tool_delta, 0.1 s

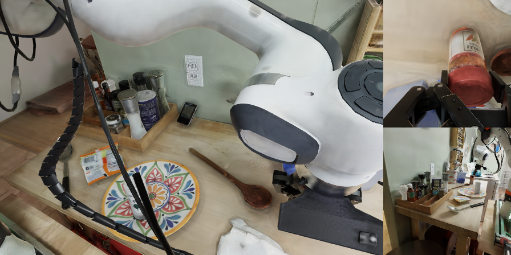R 202 416 292, 14 93 35, -93 1 36, 55. Camera 517, -5 59 81, 100 9 0

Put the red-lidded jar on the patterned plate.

R497502488500500500460
